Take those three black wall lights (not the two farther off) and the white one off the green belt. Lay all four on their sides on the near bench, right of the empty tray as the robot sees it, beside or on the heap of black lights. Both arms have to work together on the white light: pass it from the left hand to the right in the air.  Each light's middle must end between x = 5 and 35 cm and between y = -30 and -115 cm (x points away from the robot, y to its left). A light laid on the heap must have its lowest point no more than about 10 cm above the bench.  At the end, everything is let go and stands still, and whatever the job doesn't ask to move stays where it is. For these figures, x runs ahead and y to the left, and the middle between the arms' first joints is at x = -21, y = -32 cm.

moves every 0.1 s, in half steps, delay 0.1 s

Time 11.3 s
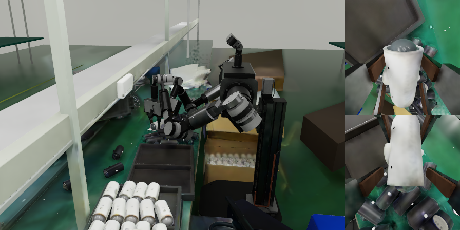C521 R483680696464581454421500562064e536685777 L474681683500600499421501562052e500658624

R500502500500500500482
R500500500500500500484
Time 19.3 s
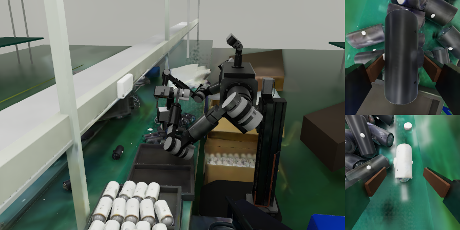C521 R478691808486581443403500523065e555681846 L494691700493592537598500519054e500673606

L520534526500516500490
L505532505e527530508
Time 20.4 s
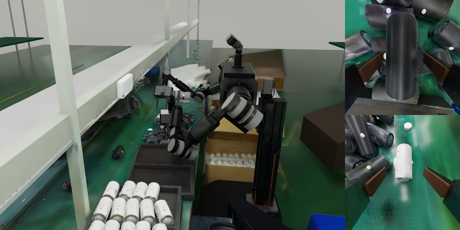C521 R478691808486581443403500523065e555681846 L497696705497593538600500508067e505677610

L478440473500490500500
L459436453500482498500
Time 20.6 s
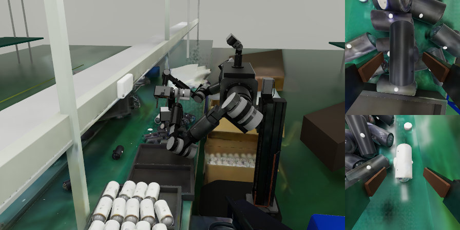C521 R478691808486581443403500523065e555681846 L495689702496593537599500511067e502674610

L434456434501472496508
L414476417501462496508
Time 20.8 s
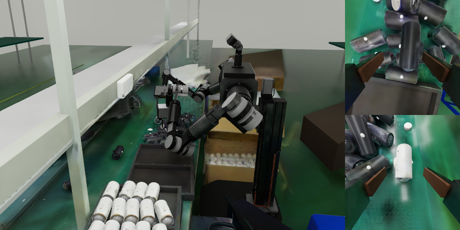C521 R478691808486581443403500523065e555681846 L491685697494593537598499518069e501672608

L407498410502460498500
L407508412502460498500
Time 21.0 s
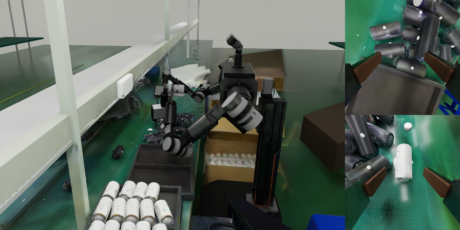C521 R478691808486581443403500523065e555681846 L481683688490593536595497532074e499673602

L409516412501458496500
L407518410501458496500
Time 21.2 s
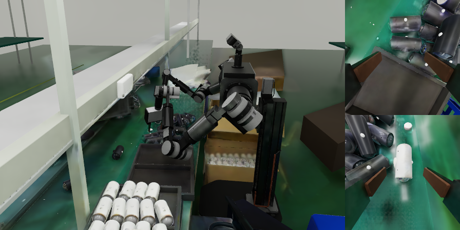C521 R478691808486581443403500523065e555681846 L471684678485592535588496547074e498674596

L409520412501458496500
L411520412501458496500
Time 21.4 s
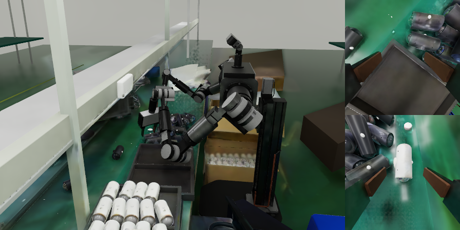C521 R478691808486581443403500523065e555681846 L461686669481593533580494560074e498676589

L413518409504456497500
L410518408504454497500
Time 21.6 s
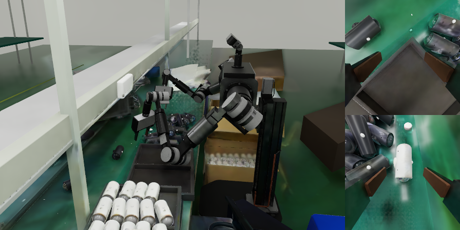C521 R478691808486581443403500523065e555681846 L449689656476592530565492575074e498677582

L412518405504452497500
L414516405504452499500
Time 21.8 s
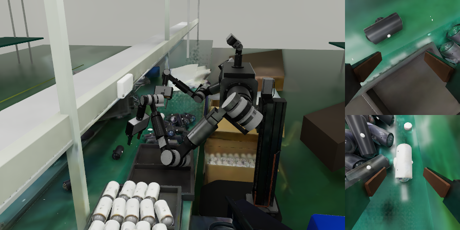C521 R478691808486581443403500523065e555681846 L441690649473592528554491583074e498678579

L416514403504450499500
L419512400504448499500
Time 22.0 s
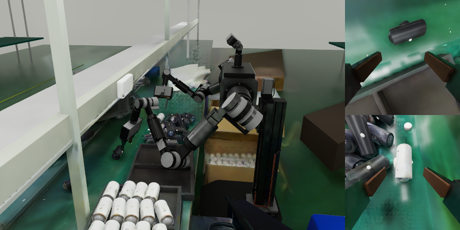C521 R478691808486581443403500523065e555681846 L432692638468592523538489592074e498678575

L421510398504446499500
L421506396502444500500
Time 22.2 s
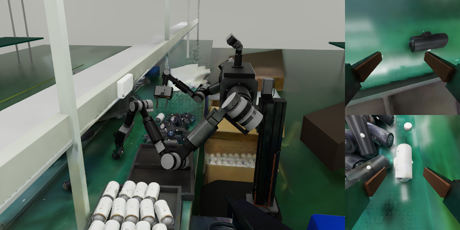C521 R478691808486581443403500523065e555681846 L421693625463592516513487598074e498678571

L425504397502446502500
L425504397504444501500e494490499
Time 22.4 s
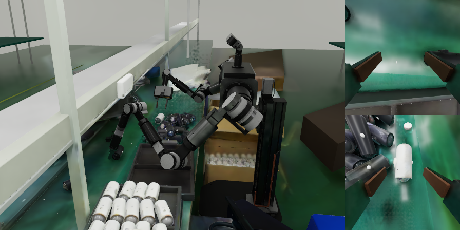C521 R478691808486581443403500523065e555681846 L415694616461591511497487599074e498677570

L426502393502442502500e488484504
L427502395503442504500
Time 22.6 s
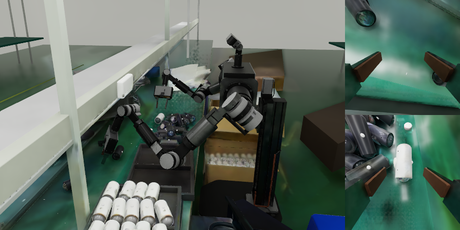C521 R478691808486581443403500523065e555681846 L406694604459591503475486596074e497675570

L431500399503444504500
L433500398500444502500
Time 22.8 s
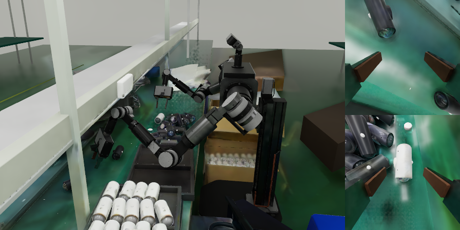C521 R478691808486581443403500523065e555681846 L398695593458591495455484588074e495672570

L449498426500460502500
L467498450500474502500
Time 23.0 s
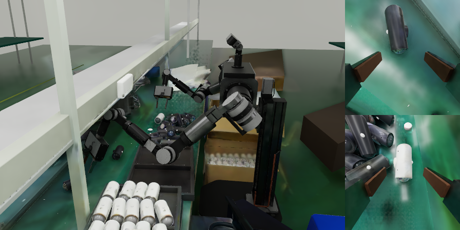C521 R478691808486581443403500523065e555681846 L391695582459590486437484576074e492668569

L484500474500486502500
L495498495
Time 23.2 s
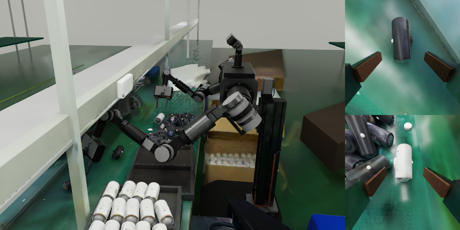C521 R478691808486581443403500523065e555681846 L389695579459590483433483572074e491666569

hold
hold
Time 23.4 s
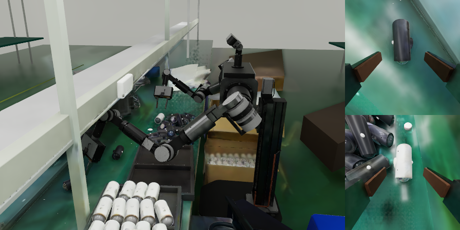C521 R478691808486581443403500523065e555681846 L388695579459590483433483572074e491666570

L496518503500496500500
L493538505500492500500
L492554503500494498500
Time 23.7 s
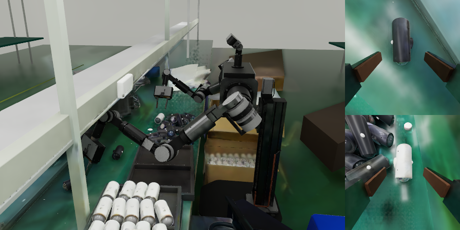C521 R478691808486581443403500523065e555681846 L388697579460590482431483571074e491666570

L490562501500496500500
L494548499
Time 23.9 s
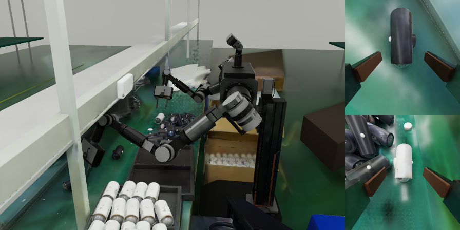C521 R478691808486581443403500523065e555681846 L386705579460590482430483569074e492668571

L497536496
L498518498500500498460
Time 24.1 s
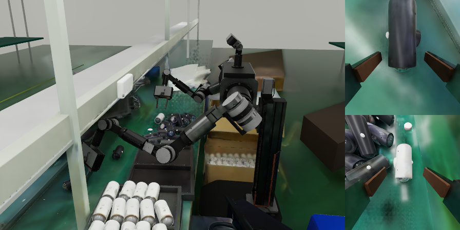C521 R478691808486581443403500523065e555681846 L386708579460590482430483569074e492669571

L500506500500500498460
L500500500500500500478
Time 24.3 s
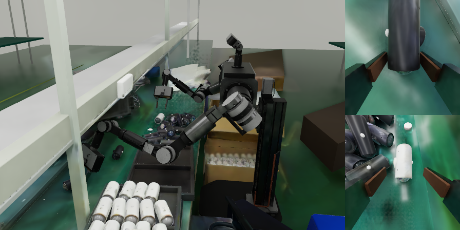C521 R478691808486581443403500523065e555681846 L386710579461590481429483569051e492669571

L500500500500500500483
L500500500500500500483
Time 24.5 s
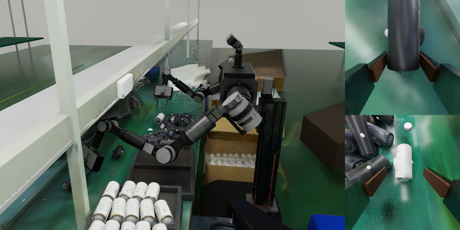C521 R478691808486581443403500523065e555681846 L386710579461590481429483569049e492669571

L500500500500500500483
L500474500
L502446500
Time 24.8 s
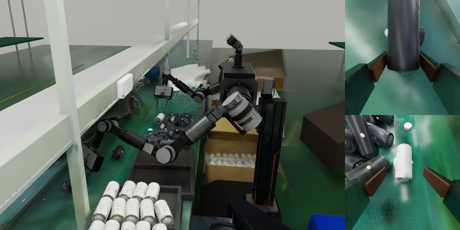C521 R478691808486581443403500523065e555681846 L386709579461590481429484569049e492669571

L502438502
L505440505
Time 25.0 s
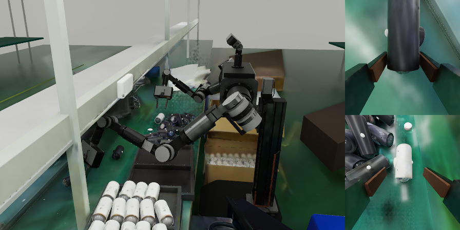C521 R478691808486581443403500523065e555681846 L386703579461590481429484569049e491667571

L503466504
L500490502
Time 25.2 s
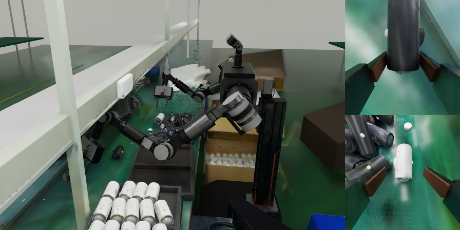C521 R478691808486581443403500523065e555681846 L387698579461590481429484569049e490665571

hold
hold
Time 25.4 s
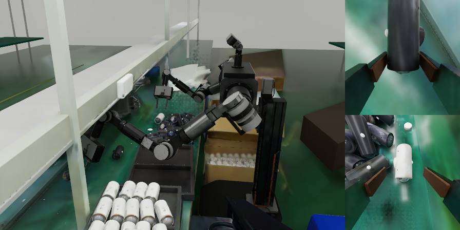C521 R478691808486581443403500523065e555681846 L387697579461590481429483569049e490665571

hold
L512498516500510500490
L527496535502522500490
L549496564502538498490
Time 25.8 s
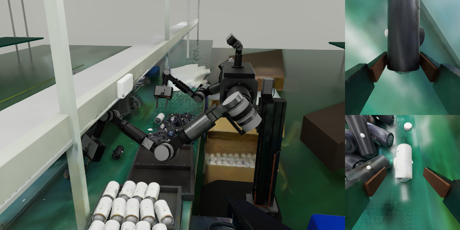C521 R478691808486581443403500523065e555681846 L389696582460590484434483573049e491667571

L568494585500552498490
L576494592502558498490
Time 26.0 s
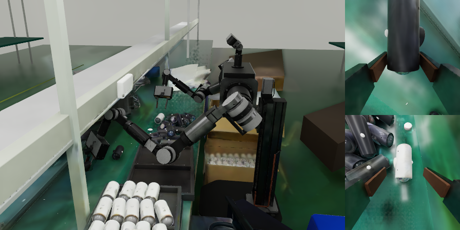C521 R478691808486581443403500523065e555681846 L395695590458591491447484583049e494671571

L580492596502560498490
L580490598500560498490
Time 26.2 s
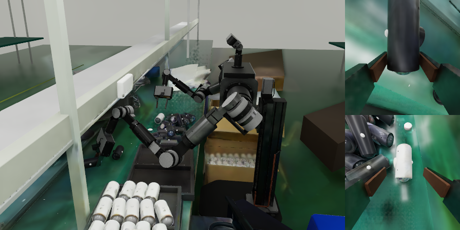C521 R478691808486581443403500523065e555681846 L404695601459591502467484593049e496675570

L582490598500558498490
L584488595502558498490
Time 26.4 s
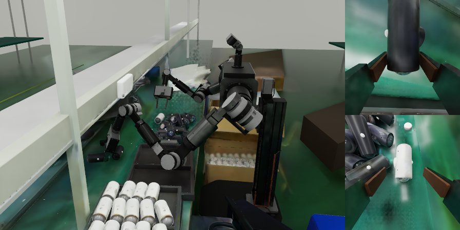C521 R478691808486581443403500523065e555681846 L413693611461591511489484598049e498678571

L586486593502558498490
L585484591500558500490
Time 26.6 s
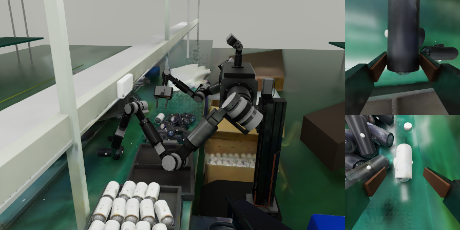C521 R478691808486581443403500523065e555681846 L425692624466592522517483597049e500680572

L587484591500558500490
L591482588502554498490e505508538
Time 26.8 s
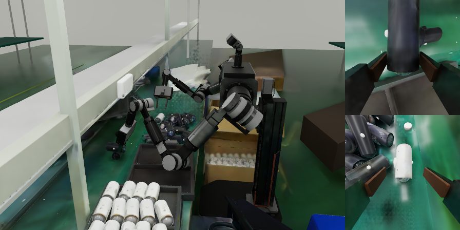C521 R478691808486581443403500523065e555681846 L432690632470592527533484593049e500680574

L591482584502554498490e506506544
L591480584502554500490
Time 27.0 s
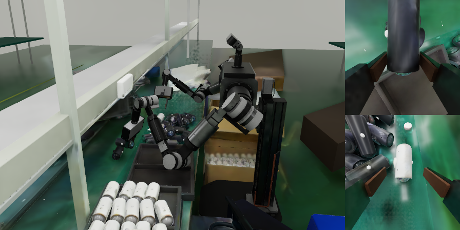C521 R478691808486581443403500523065e555681846 L444688643480592534556483581049e500681579

L592480582502552500490
L594480582502550500490
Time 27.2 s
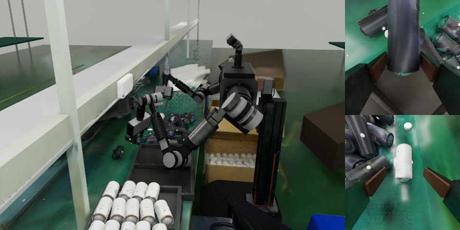C521 R478691808486581443403500523065e555681846 L455686652487592538572482567049e501680583

L594480580502550500490
L598482579502550500490
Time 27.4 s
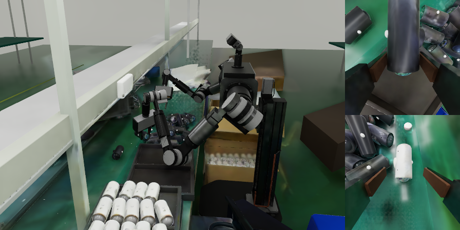C521 R478691808486581443403500523065e555681846 L465684661495591540583481552049e501679588

L598482579502548502490
L598484581502548502490
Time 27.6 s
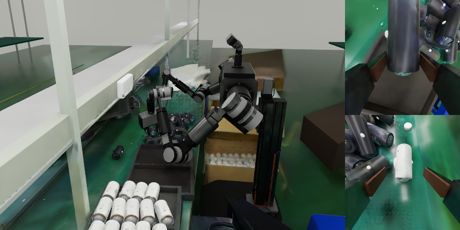C521 R478691808486581443403500523065e555681846 L476682670502591541592481536049e501678594

L598488579502548500490
L598492579502548500490e489474538
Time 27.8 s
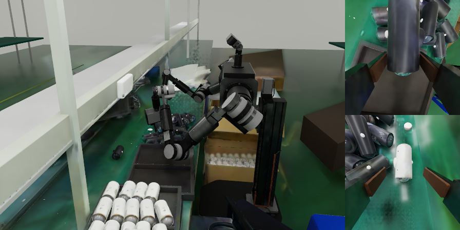C521 R478691808486581443403500523065e555681846 L487681679510591541597481518049e501677599

L596494577502546502490e484466532
L595502574500546502490
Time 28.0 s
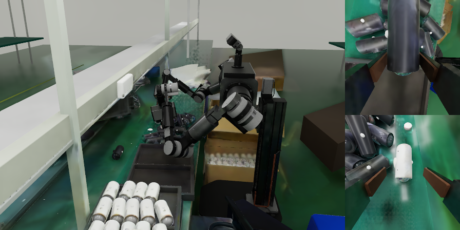C521 R478691808486581443403500523065e555681846 L498680687517590539598482500049e500674604

L598506577502546502490
L593524574502542502490
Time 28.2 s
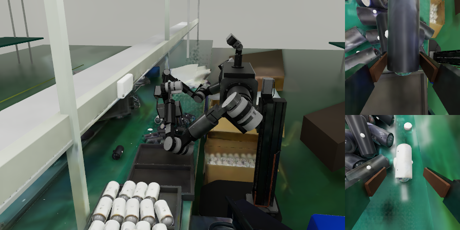C521 R478691808486581443403500523065e555681846 L508681696523590536597482482049e502672610

L586542569502538500490e513492539
L559556546502526500490e510504513
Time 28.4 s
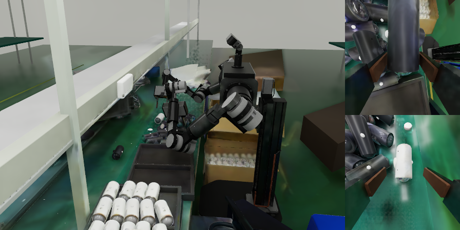C521 R478691808486581443403500523065e555681846 L518685704529590533593483468049e503672614

L529564522500514500490
L513552508
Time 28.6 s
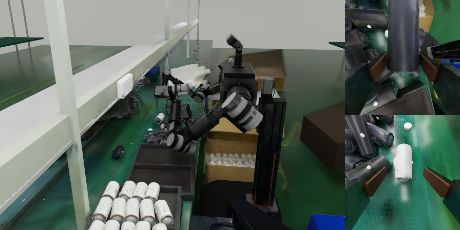C521 R478691808486581443403500523065e555681846 L521690706530590532591483463049e504673615

L504536499
L500518498500500500514
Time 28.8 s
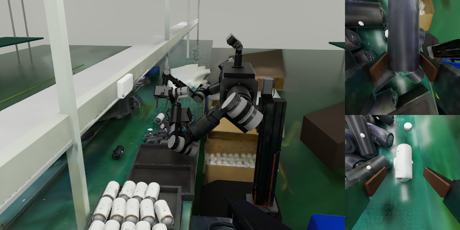C521 R478691808486581443403500523065e555681846 L522695707530590532591483462049e505675614

L500504500500500500512
hold
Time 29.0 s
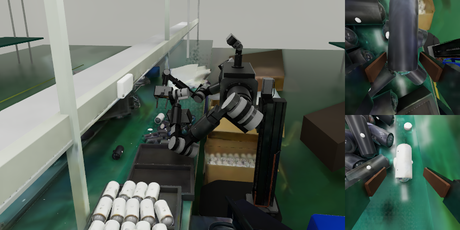C521 R478691808486581443403500523065e555681846 L522697706530590532591483462059e506676614

hold
hold
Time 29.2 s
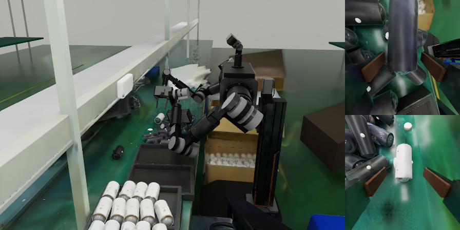C521 R478691808486581443403500523065e555681846 L522697707530590532591483462061e506675614

hold
L495476497
L491454493
L465442479503496504500
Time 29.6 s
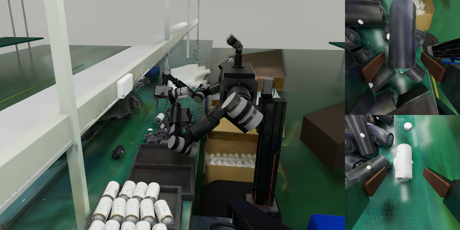C521 R478691808486581443403500523065e555681846 L521692706531590532591483462061e504673614

L439438466503494506500
L409462454503492510513
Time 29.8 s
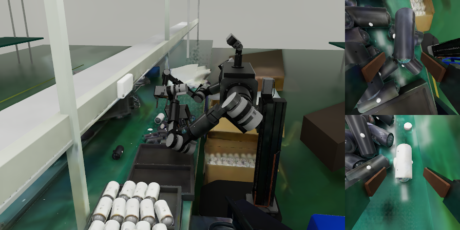C521 R478691808486581443403500523065e555681846 L514685702528590533592485464061e501670612

L389486445506488511513
L383506440504488512505
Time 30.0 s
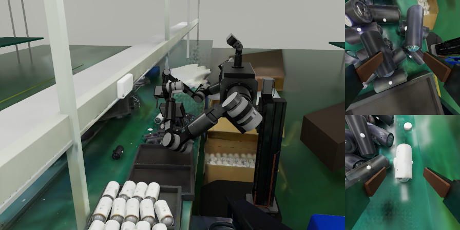C521 R478691808486581443403500523065e555681846 L505684698524590535593488466072e498669607

L381516440504490512500
L384520439502490512500
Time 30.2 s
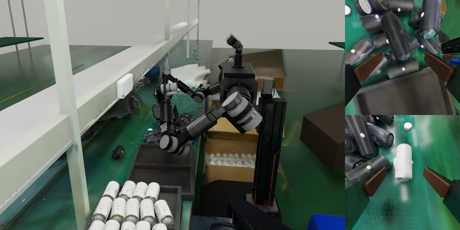C521 R478691808486581443403500523065e555681846 L492685691518591538595493470074e495668600

L384524439502490512500
L383524440500492512500
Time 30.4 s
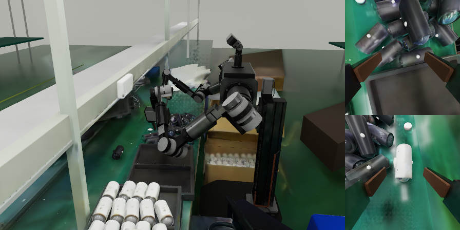C521 R478691808486581443403500523065e555681846 L480687685513591539596498473074e493668592

L383522440498490512500
L384518439497490510500
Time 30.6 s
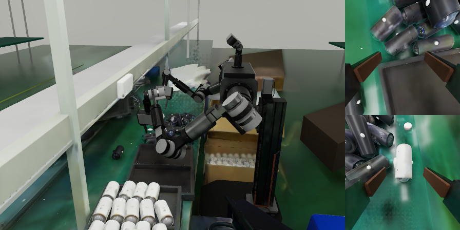C521 R478691808486581443403500523065e555681846 L467690678507592539597503476074e491667586

L384518437497490510500
L382514438496488513500
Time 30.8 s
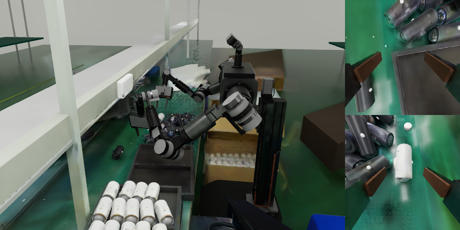C521 R478691808486581443403500523065e555681846 L454692672502592539598506480074e489665581

L382512438496490513500
L388510439495490511500
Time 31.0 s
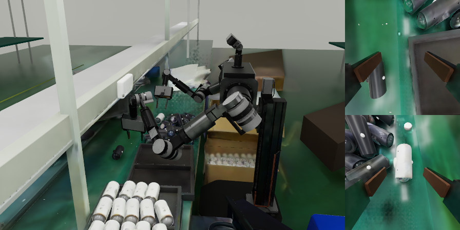C521 R478691808486581443403500523065e555681846 L438694664495593537598512484074e487662577

L391508441493488509500
L419504455495492507500e492480501
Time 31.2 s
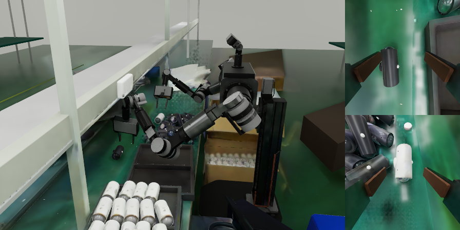C521 R478691808486581443403500523065e555681846 L426695657490593534598515488074e486659575

L445502469497494506500e497490505
L474502487
